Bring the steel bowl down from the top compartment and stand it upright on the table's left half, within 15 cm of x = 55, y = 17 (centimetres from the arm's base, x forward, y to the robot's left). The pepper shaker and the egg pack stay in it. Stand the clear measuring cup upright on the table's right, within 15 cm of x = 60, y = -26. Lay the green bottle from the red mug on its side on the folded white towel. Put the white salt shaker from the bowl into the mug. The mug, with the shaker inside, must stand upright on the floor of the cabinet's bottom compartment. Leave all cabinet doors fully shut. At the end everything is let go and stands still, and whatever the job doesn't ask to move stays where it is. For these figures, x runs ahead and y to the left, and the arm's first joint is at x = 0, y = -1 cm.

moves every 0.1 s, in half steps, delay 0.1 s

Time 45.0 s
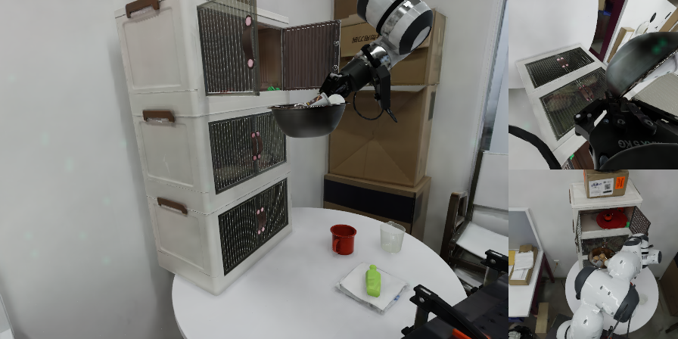C516 R538520440419558488466438429010e605423346

R493604470499466499490
R490608467500468500490
R490610465500470500490
R489610460500472500490
R486608460500474500490
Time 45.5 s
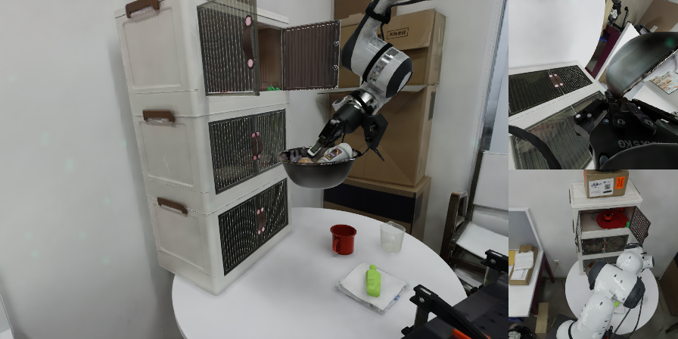C516 R536546432425558467486438423010e602434362

R486608460499474499490
R484610462500474497490
R484610462500474500490
R486608460500474500490
R489610463500474500490
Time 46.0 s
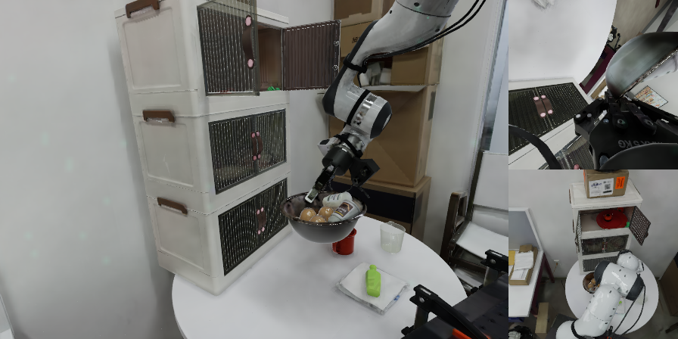C516 R532576421435558451504438422010e597451375

R487608465500476500490
R486612469500482500490
R489614475500484500490
R490614482500490500490
R491614486
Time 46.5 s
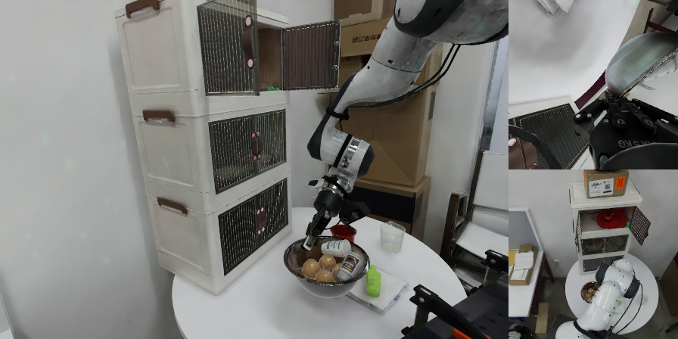C516 R529606412445559440518438423010e591473384

R493608490
R494602492
R494574497
R497550500
R499516501
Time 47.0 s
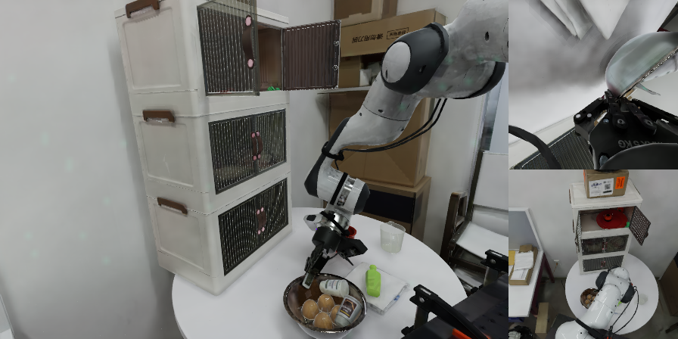C516 R528631410445559440518438423010e589494387

hold
hold
hold
hold
hold
hold
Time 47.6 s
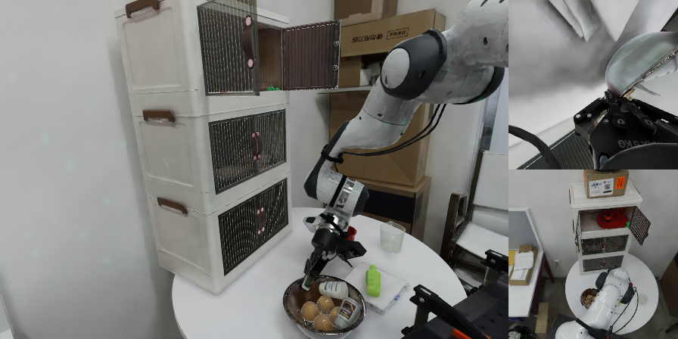C516 R527632410446558440518438423010e589497387

hold
hold
hold
hold
R501498501500500500540
R503496503500500500540
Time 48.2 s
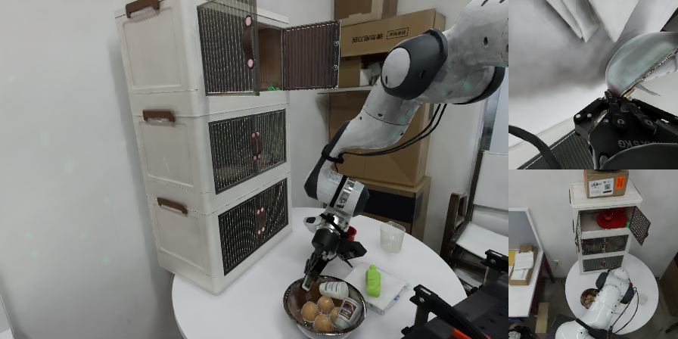C516 R527632410446558440518438424010e589496387

R520466523500500500540
R537440540500500500540
R534404540503504500540
R518394524507508499540
R492386503513514496540
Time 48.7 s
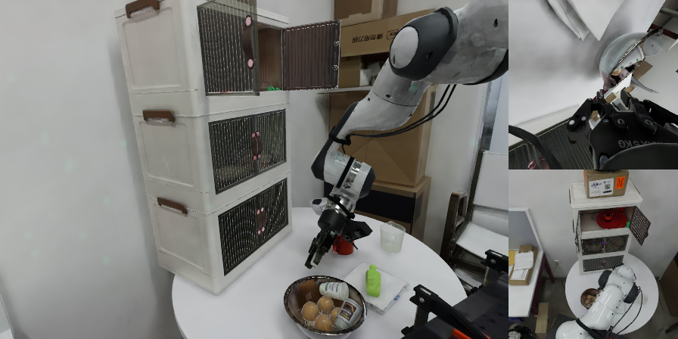C516 R533617418444559442517439422049e593484386

R480382497514516494533
R484380493513516496525
R487380499514516497517
R489380500513516499508
R490378496511516497500
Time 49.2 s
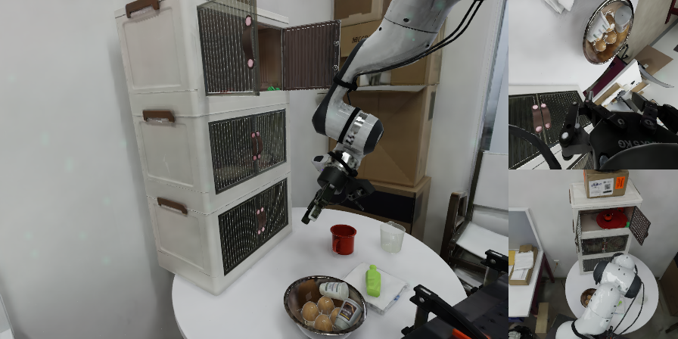C516 R530585419440567457504449414086e595451374

R492378497511514497500
R493380496510512499500
R493380496507512499500
R494378497507512499500
R494376497508510497500
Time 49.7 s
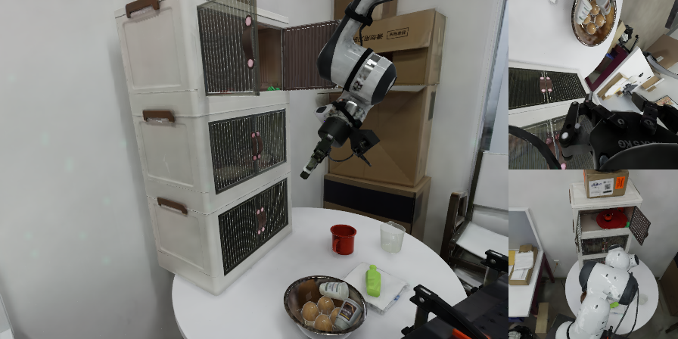C516 R528552418437572471492457410086e598428352

R493376496508510497500
R493378493508510497500
R494378492508512500500
R490380484510514499500
R486382477513516499500
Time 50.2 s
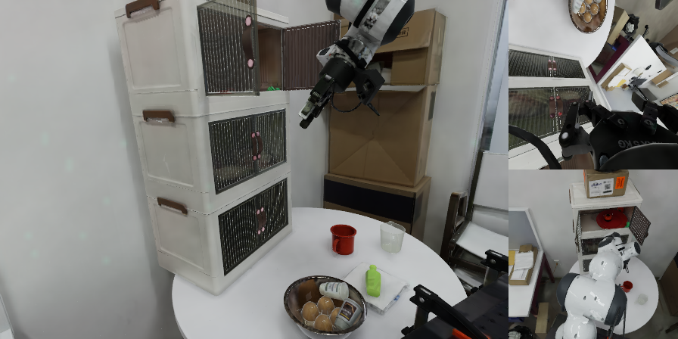C516 R526518417436575484481465408086e602416327

R480384466517518497500
R479384462517522497500
R476390453520524497500
R472394449521524496500
R472396444521526496500
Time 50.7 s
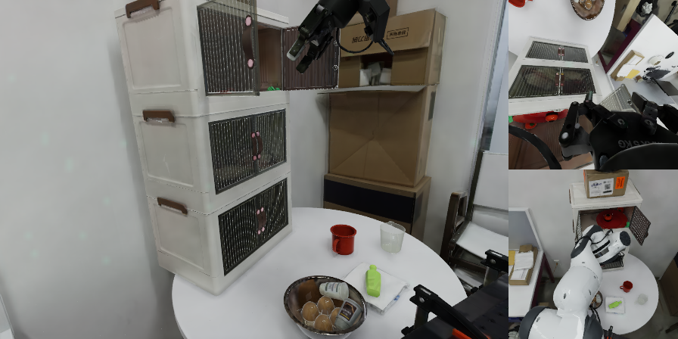C516 R521487407438578509463481409086e608414295

R472394444523528497500
R473394445521528499500
R473396445520526497500
R451438504511514497500
R425482561
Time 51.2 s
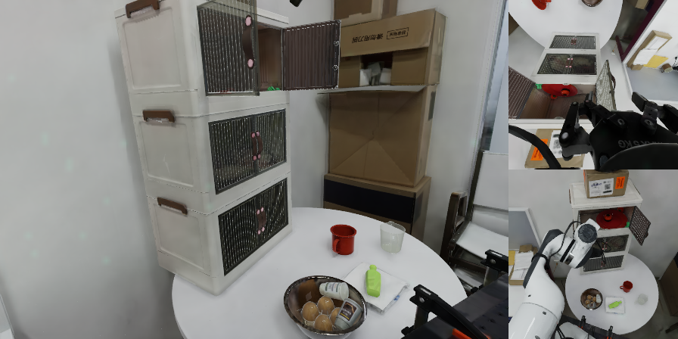C516 R513460393446575538442500418086e609423270

R462508612
R514496610
R555484586501502501500
R554490582
R543500602500502503500
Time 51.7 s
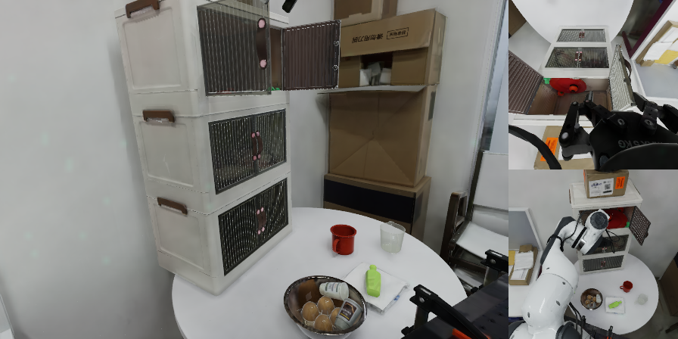C516 R514460416447575540440500420087e603416287

R534496613
R512494613501500504500
R499492615503502503500
R479494615504502504500
R468496615503502506500
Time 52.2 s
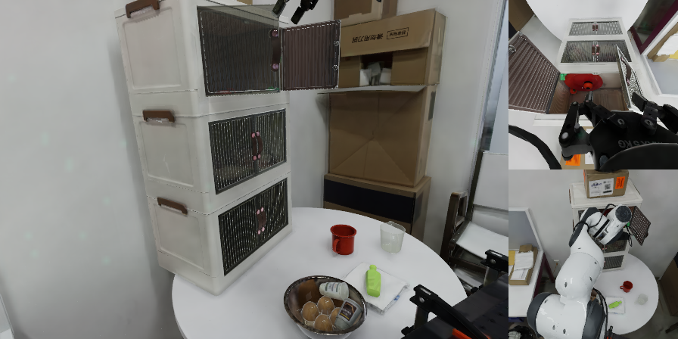C516 R520460445446573542438500421087e601414310

R448494606503502506500
R439496603501504504500
R442494575
R453496552503502503500
R472494526
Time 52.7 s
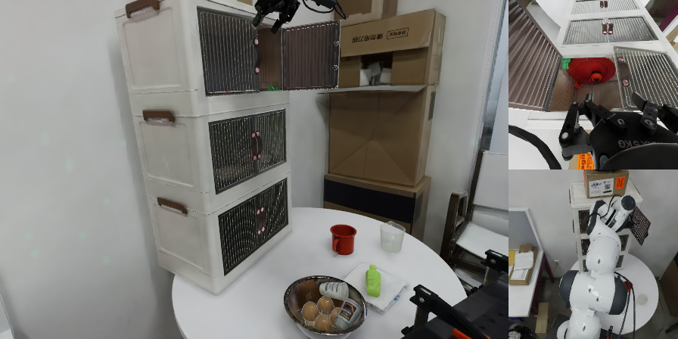C516 R508461469445570545437499423087e599419336

R476496516
R483498514
R489498514
R496500507
R497500503
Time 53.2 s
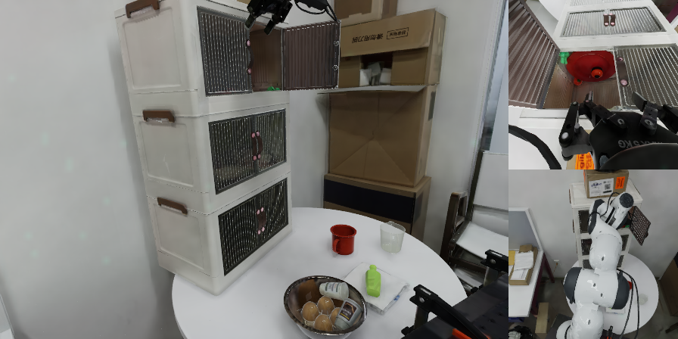C516 R503460472445570546436500423087e597421340

hold
hold
hold
hold
hold
hold
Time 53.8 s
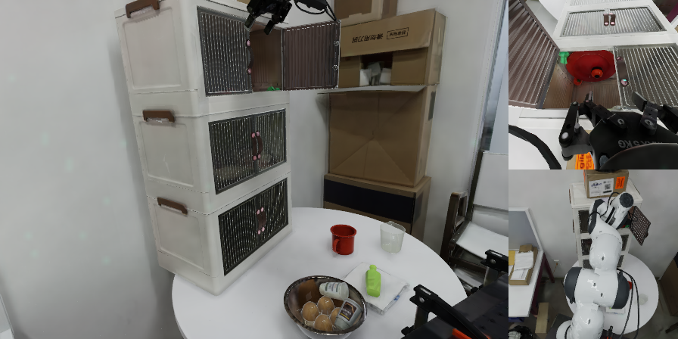C516 R503460472445570546436500423087e597421340

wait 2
R525498489
R551496474499500499500
R588494457
R599492449499502499500
R607498457499506499500
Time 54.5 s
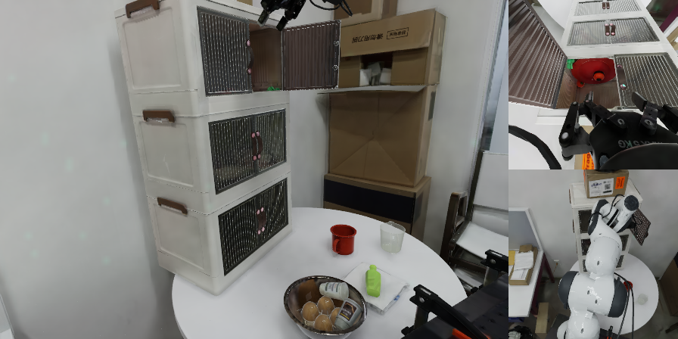C516 R515459467445570545436500423087e600417332

R609502467499510499500
R609504481499514499500
R612506490500514497500
R609508498500516497500
R609508504499518499500
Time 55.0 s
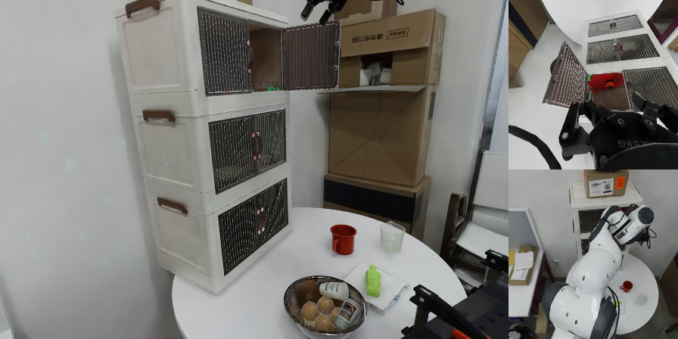C516 R545459462452572551427500431087e603414316

R605508522499518499500
R598506538499514499500
R581506566499508499500
R567502586
R500500593
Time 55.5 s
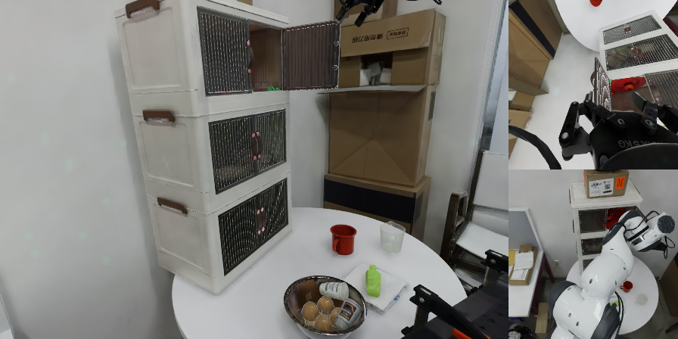C516 R570460473459572556419499441087e606414318

R442500584
R405496521501498499500
R419498468501496499500
R436496420500492500500
R433498408500488500500
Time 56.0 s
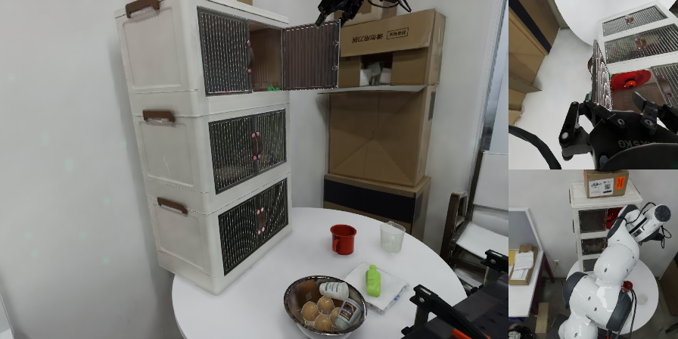C516 R555460480457573554421500438087e605416330

R426504415501486501500
R421504424501484501500
R408502439503484500500
R404502452503484500500
R397502473501484501500
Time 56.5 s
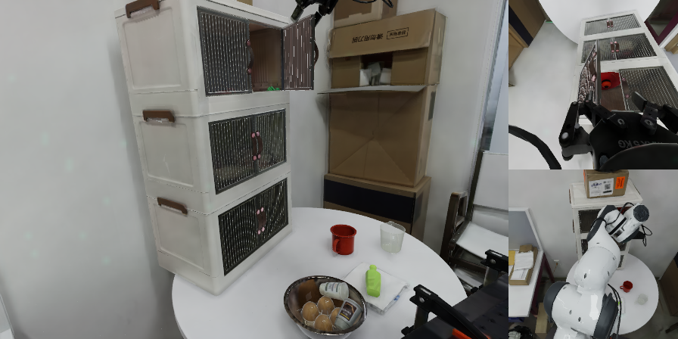C516 R532459460449572548431500427087e602414319

R392504489500482503500
R391502516503482503500
R394502527503482503500
R421500528501486501500
R448498527500490500500
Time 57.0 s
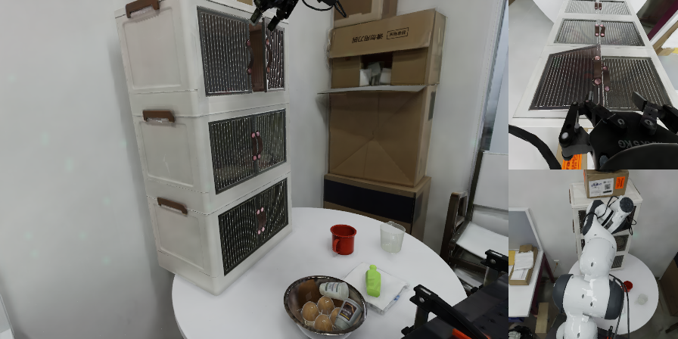C516 R504460460440570539445499417087e599417330

R476496518
R479498513
R486500509
R492500509
R499500504
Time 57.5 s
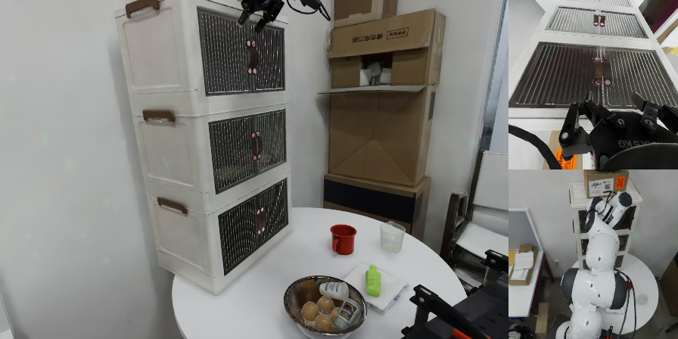C516 R497460464439570537447499415087e596420338

R497500503
R497500503
R497500503
R497500503
R497500503
R497500503
R497500503
R518514490499512499467
R540528474497522494467
R566558448496532487470
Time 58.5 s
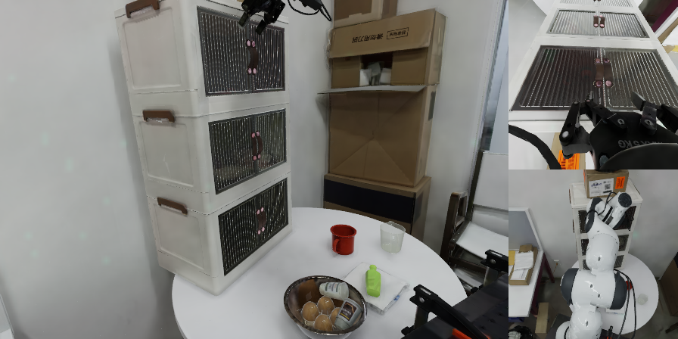C516 R499462464442571539443498418079e597419336

R575570433491540486479
R565594438493534482488
R548604446493524479500
R527614459493514479500
R517616463493506479500
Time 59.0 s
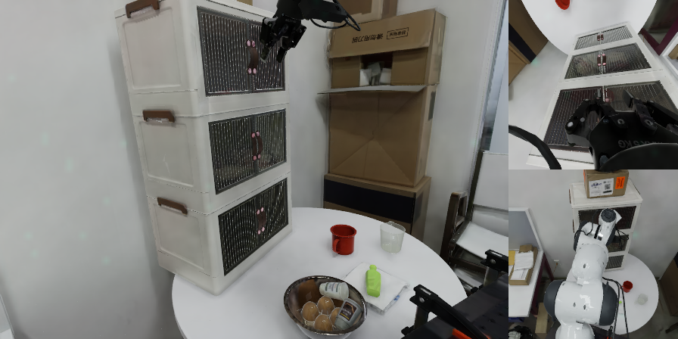C516 R514485449465582546423504436053e599415323

R506620466493504479500
R504620467493502479500
R501618467493502479500
R504618467493502479500
R504618467493502479500
